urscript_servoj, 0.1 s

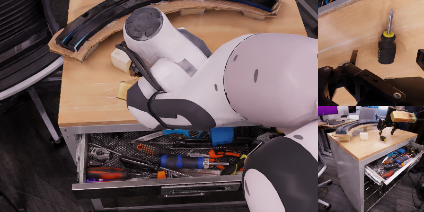R joints 1 18 14 -119 -31 147 65, 623 135 49, 28 -15 -95, 46 89 0, 84. Camera 47 231 871, 53 -8 -84, -15 -99 0
servoj([0.0092, 0.3080, 0.2512, -2.0848, -0.5384, 2.5600, 1.1396])
rq_move(0)

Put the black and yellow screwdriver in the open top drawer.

servoj([0.0244, 0.3198, 0.2367, -2.0574, -0.5693, 2.5539, 1.1774])
